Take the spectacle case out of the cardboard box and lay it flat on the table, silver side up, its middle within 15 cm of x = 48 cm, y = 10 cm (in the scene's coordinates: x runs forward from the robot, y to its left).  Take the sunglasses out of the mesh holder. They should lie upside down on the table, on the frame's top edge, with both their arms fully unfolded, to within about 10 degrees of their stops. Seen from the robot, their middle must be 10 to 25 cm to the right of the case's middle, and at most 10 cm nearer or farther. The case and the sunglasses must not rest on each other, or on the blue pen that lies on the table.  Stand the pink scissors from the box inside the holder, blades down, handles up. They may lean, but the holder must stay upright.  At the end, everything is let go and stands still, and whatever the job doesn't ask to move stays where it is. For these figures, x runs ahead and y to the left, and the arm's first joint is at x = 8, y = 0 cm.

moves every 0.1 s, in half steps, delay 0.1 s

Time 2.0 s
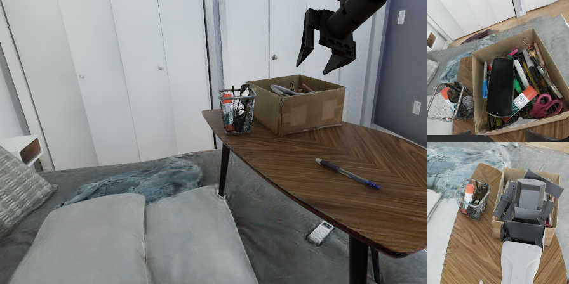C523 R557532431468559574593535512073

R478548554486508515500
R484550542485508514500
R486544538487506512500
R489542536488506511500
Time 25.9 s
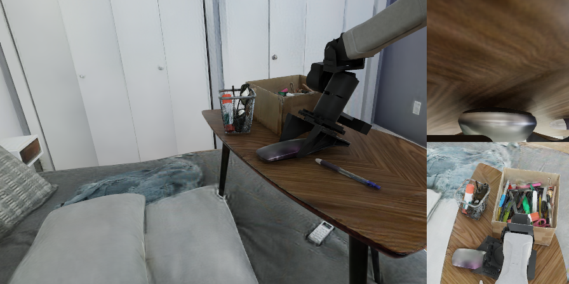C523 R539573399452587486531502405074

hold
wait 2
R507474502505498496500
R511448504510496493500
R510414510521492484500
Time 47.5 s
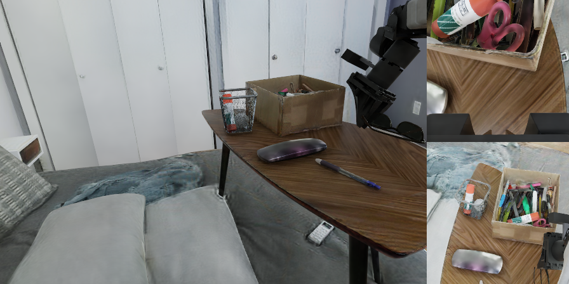C523 R587567416449585515578538549016

R500514500
R499520498
R499526496
R500528490
R499532486493500500490
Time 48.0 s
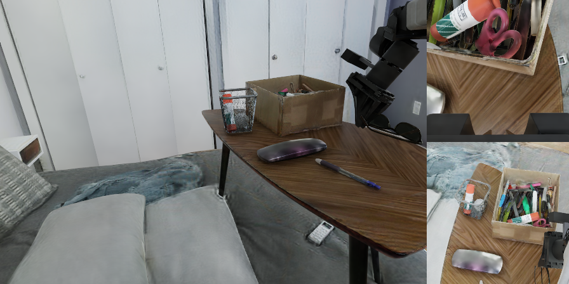C523 R587568417449584517578537550016

R500534487493500500490
R500532487
R500528487
R500522487
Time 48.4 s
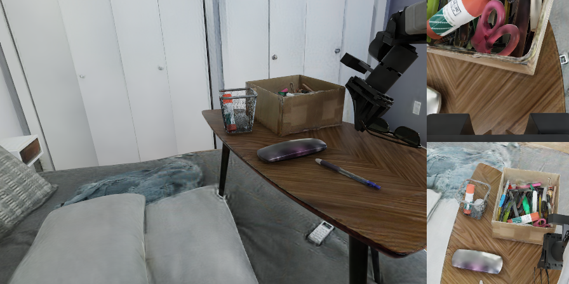C523 R587570417449584516578538549016

R500518487
R500516487
R500516487
R500510490
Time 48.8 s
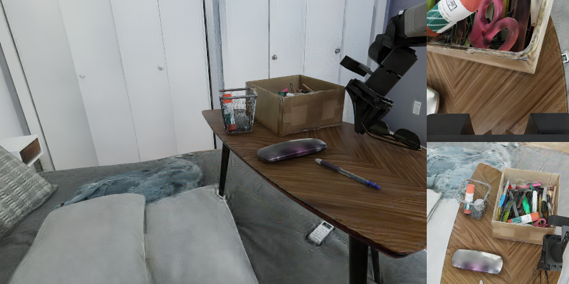C523 R587572417449585515578539549016

R502504496
hold
hold
hold
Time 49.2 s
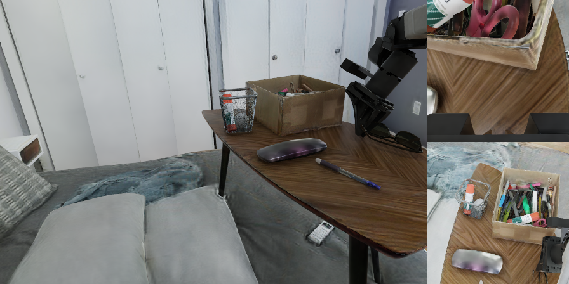C523 R587573416449585514578539548016

R500498500502500499514
R500498500502500499514
R500496500500500500512
R505500504
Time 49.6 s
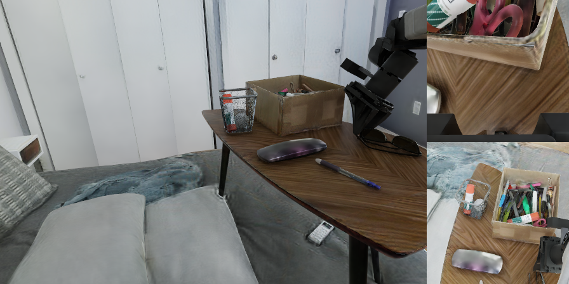C523 R586573415447584514577541548030

R507502502
R505500504
R507500502
R505500504
R505500504
R505500504
R504500502
R505500504
R504500502
R504500502
R504500502
R510488500
R519474498
R531454494
R534434492
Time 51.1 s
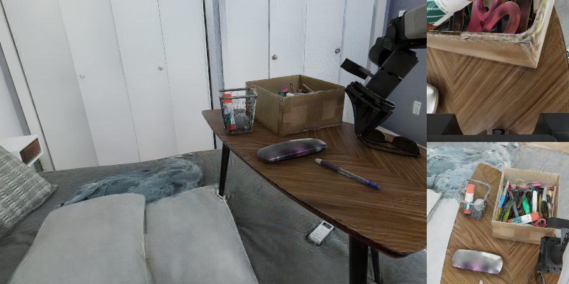C523 R589573415450586513579539548029

R518426494507498500500
R498422497512494493500
R473424491512492483495
R460426487513490475495
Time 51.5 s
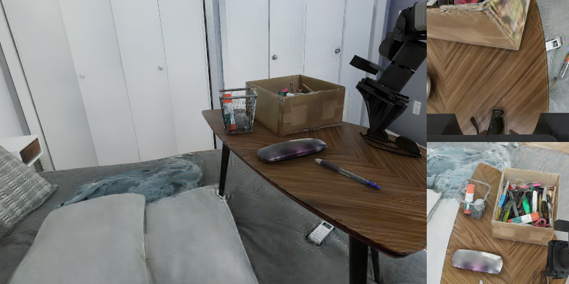C523 R596569413458590512582533547028

R445434484511488472495
R445446477506490475500
R458460474503496480500
R473468478502502489500
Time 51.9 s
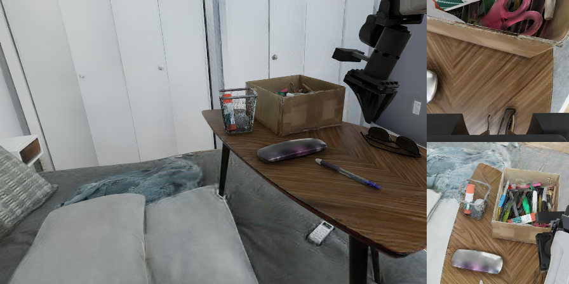C523 R590563412474595514582514556022

R476468478500502493500
R472468476501502494500
R465466477501500494500
R456464475501498494500
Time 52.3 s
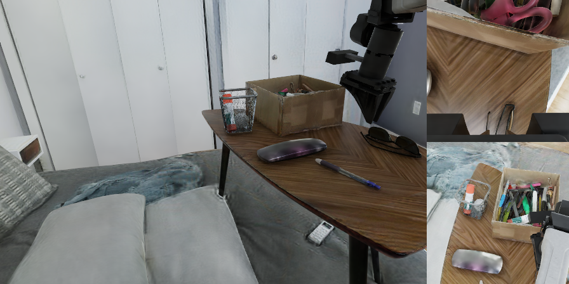C523 R591563411484598515582505556022

R459464476501498494500
R466464481
R470466487502502506500
R474466489503504510500
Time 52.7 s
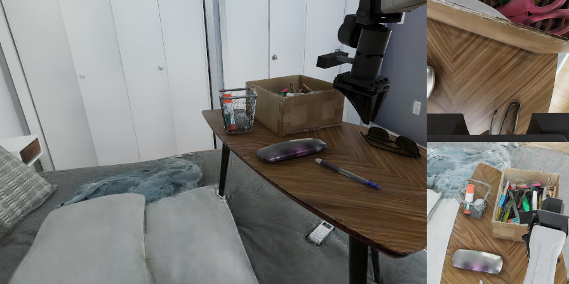C523 R589562409492599514581498559022

R472466489502504513500
R470466490504504515500
R469466489504502515500
R472470489502502513500
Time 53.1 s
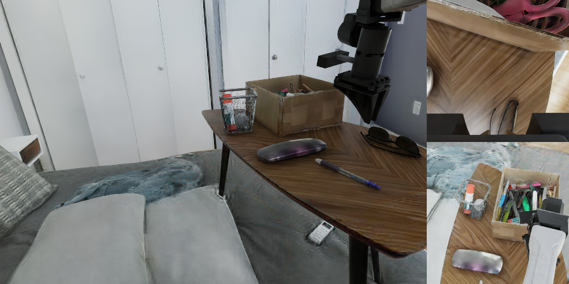C523 R589561409493599515582497557022

R474484489498500511500
R482502489496500508500
R489510496496498505500
R496510498
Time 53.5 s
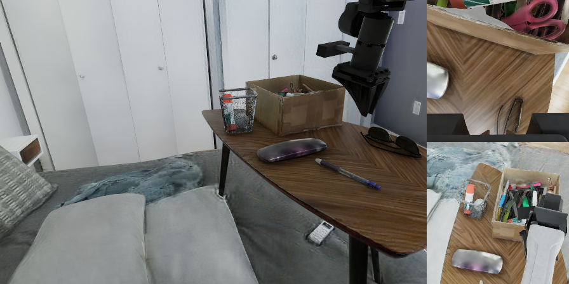C523 R586557408489598517582500557022

R500508500
R503508500
R503508500
R503508500
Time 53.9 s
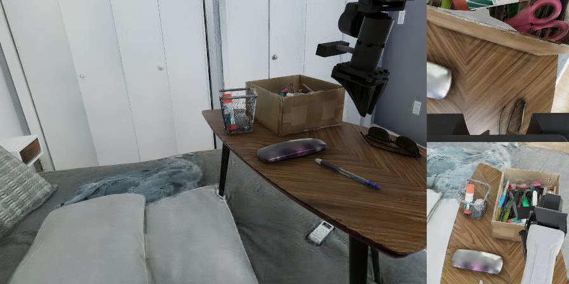C523 R585557408487598516582501557022

R503508500
R503508500
R503506500
R503506500
R501504502
R503504500
R503504500
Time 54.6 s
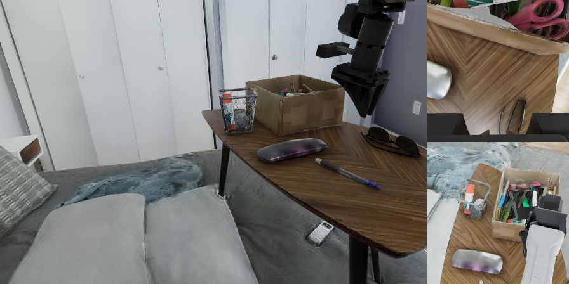C523 R585557407487598516582501557022

R501504502
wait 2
R503510508499510498500
R503516510499518498500
R502520513500522500500
R502512513502520499500
R504508512502520499500
R506512511499522498500
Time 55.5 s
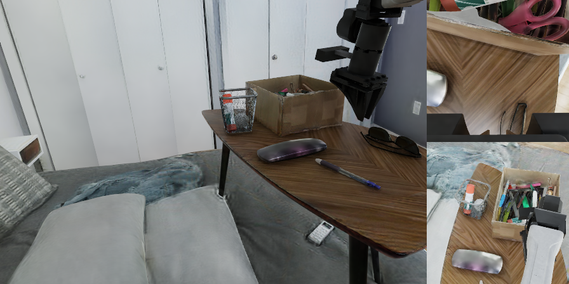C523 R585560409488598516585502552022

R505516514500524500500
R505516516502524499500
R504506515503520500500
R506500511502514499500
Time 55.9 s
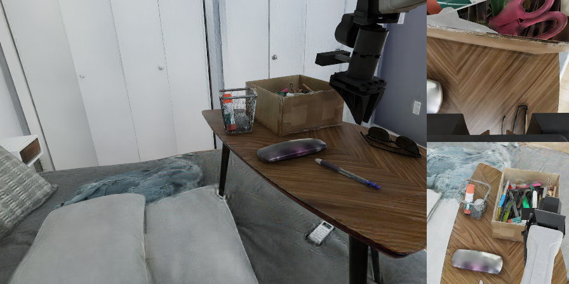C523 R584562409490598516589502546022

R506500508502510499500
R507498510502508499500
R507498510502508499500
R506498511502508499500
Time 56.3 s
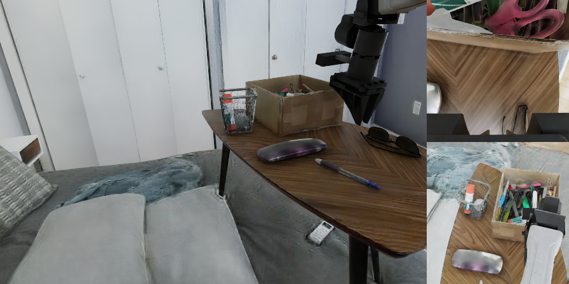C523 R584563409490598516590502543022

R506496508502506499500
R505494506
R505494504
R504496502
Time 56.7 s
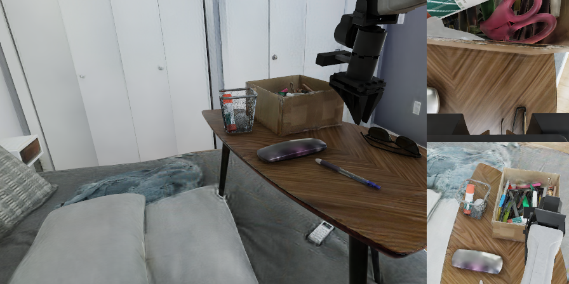C523 R584563411491598518591501541022

hold
hold
hold
R499510498
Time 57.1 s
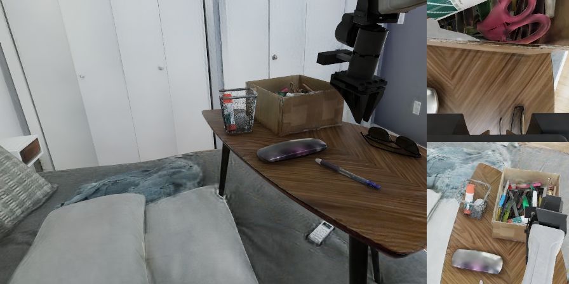C523 R585562411491598517591501541022

R500518500
R499526498
R500534493
R502538486
R502538486
